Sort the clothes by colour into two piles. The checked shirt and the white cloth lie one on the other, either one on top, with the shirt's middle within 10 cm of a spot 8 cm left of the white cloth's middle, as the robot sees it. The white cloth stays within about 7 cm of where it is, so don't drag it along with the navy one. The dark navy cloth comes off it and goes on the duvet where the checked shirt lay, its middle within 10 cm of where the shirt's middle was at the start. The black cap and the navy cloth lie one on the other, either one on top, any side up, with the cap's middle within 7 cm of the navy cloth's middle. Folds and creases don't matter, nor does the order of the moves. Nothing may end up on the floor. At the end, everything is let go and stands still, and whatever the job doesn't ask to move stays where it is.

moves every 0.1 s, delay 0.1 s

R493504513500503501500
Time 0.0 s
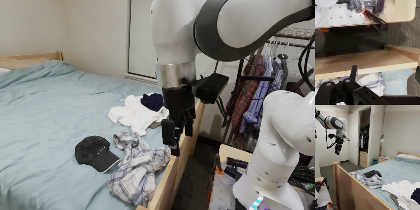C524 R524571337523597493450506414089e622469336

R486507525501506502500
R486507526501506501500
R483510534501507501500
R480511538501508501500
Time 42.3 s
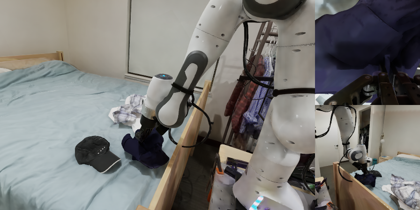C524 R492625407481597512450500413010e565475368

R500500499500500500531
R500500500500500500530
R497498501500499501520
R495496500500499501512
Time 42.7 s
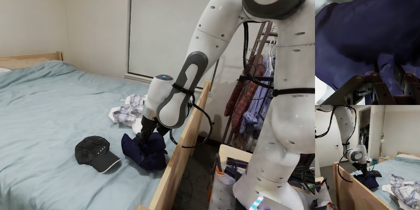C524 R494626407482598511449501414033e565475368

R494495500
R494495500
R494495500
R496496501
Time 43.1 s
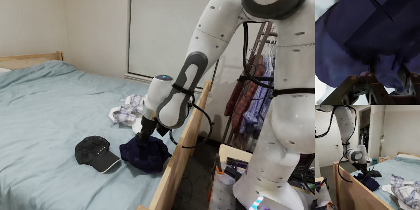C524 R493626407481598511450500414041e565475369

R498497501
R499498501
R501498501
R501498501
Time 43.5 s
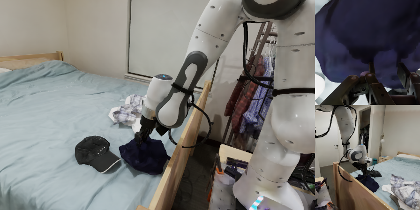C524 R492625407481597511450500413041e566475369

R501481500500500500514
R501463500500500500514
R500441500500500500532
R501426498500500499523
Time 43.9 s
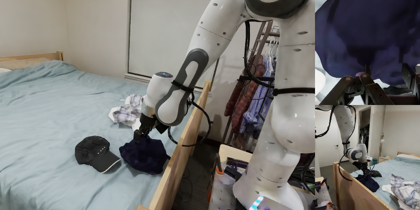C524 R491621408479597512450500413054e568473367

R487425498499500497534
R473431498497500495527
R462455498496500493518
R456478499495501492510
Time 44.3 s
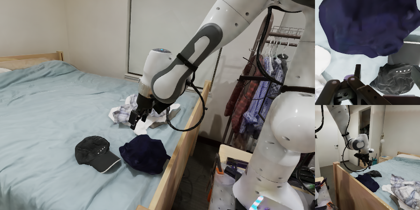C524 R485600409480597512451501413083e579468360

R453497500495501492500
R462508499495502493500
R460513500495502492500
R457513501495503492500
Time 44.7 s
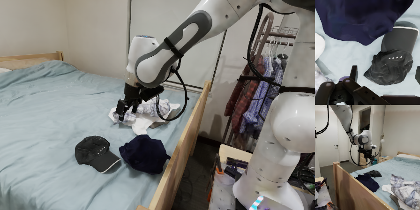C524 R473594409484598509453500412089e575470362

R451510502496503492500
R459508501497503493500
R458508502497503493500
R457509502497503492500
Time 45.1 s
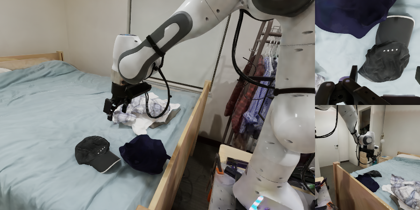C524 R462595410488599505453499412089e566474366

R455508503497503491500
R461508503498502492500
R464509503499502493500
R468509503499502493500
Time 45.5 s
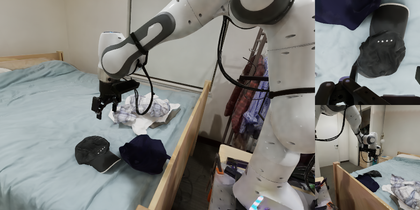C524 R450595411492600502453498412089e557480370

R472508503500503493500
R476507502500503494500
R480507502500503494500
R484507501501503494500
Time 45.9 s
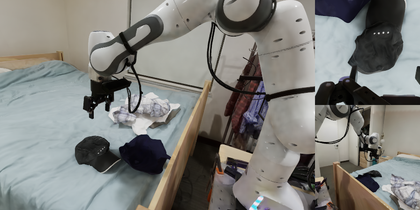C524 R443595411494600500453497412089e551485372

R486507501501503494500
R488507500501502494500
R489507500501502495500
R489507500501502495500
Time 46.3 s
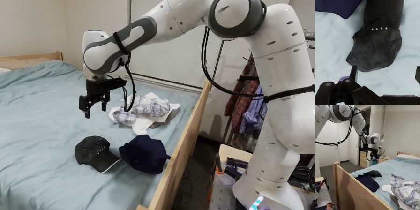C524 R439595412496600499453497412089e547489374

R492506500501502495500
R495506499501502495500
R498506499502502495500
R499506498502502496500
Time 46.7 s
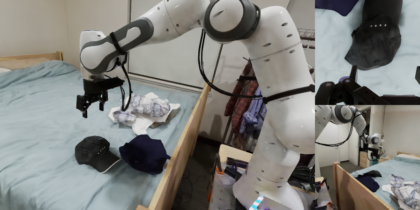C524 R436596412496600498453497412089e545491374

R500506498502502496500
R500505498502502496500
R500504500501502497500
R500502502
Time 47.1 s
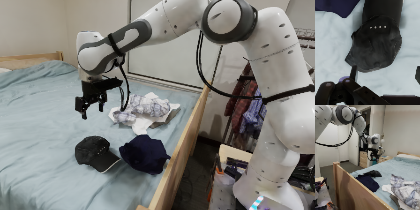C524 R436597411499600499452499412089e544492374

R501500503
R501499503
R501499501
hold
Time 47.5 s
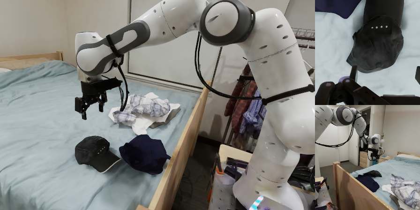C524 R436597412501600500451500413089e543493374

R501499498
R501500498
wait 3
R501515500
R500530500
R499532500
R497541501
R494545502
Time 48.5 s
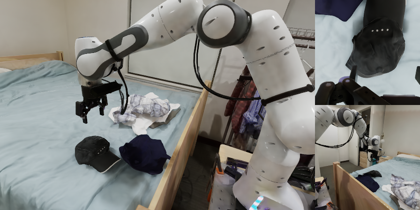C524 R437603412503600499451500413089e541495375

R493549502501500503500
R494537502502500503500
R494538502502500503500
R493539502502500503500
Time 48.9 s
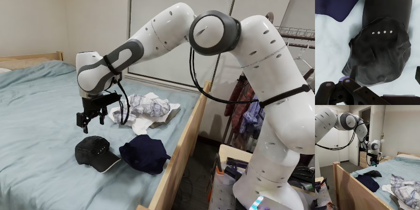C524 R436616411503600499451500413089e538501376

R493544502502500503500
R493549502501500503500
R492548503501500503500
R492537504501500503500
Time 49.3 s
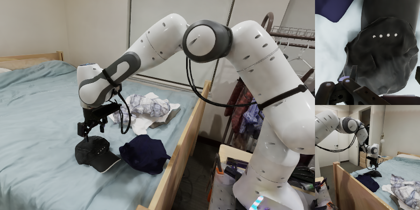C524 R437628411503600499451500413089e535506377

R490530505502500503500
R489524505502500503500
R489521504502500503500
R490518504502501503500
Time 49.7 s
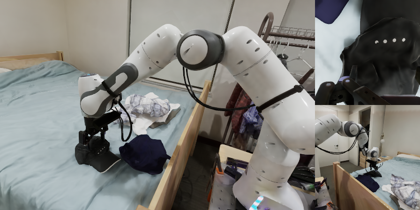C524 R437637411503600499451500413089e532511378

R491517504501501503500
R491515504501501503500
R491513504501500503500
R491513504501500503500
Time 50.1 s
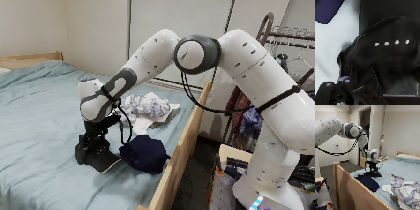C524 R436642411503600499451501413089e531514379

R491510504502500503500
R492510504502500504500
R492510504502500504500
R492508504501500503460
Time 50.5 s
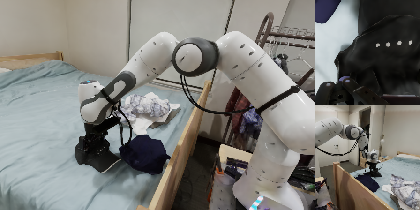C524 R436644411503600499451501413089e530516379

R493506504501501503460
R493504504501501503460
R493503504501500503460
R494503503501500503460
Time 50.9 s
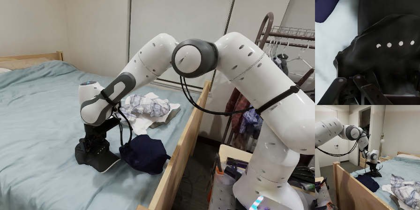C524 R436645411502600499451501413062e530517379

R496504503501500502460
R497505503501501502460
R499506502501501501461
R500506502500500501471
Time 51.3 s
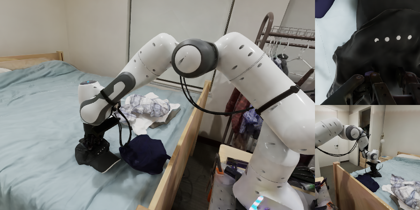C524 R434644412501600500451500413025e530517379

R500506500500500500480
R500505498500500501486
R500503499500500500488
R500501498500500500489
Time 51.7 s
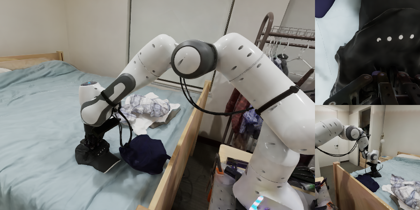C524 R434646412500600500451501413011e530517379

R499500498500500500490
R499499498500500500490
R499499498
R499499498
R499499498
R499499498
R499499498
R499499498
R499499498
R499499498
R499499498
R499499498
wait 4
